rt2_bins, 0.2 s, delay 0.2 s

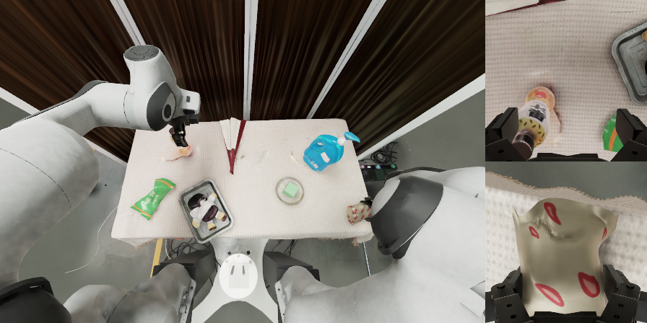R 297 -575 35, 24 5 -97, -94 -23 -25, 62. L 531 196 273, 0 0 -100, -100 -6 0, 85. Camera 182 -19 861, 38 0 -92, 2 -100 1

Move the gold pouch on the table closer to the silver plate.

0 129 132 144 128 129 128 189 128 128 128 128 128 128 0
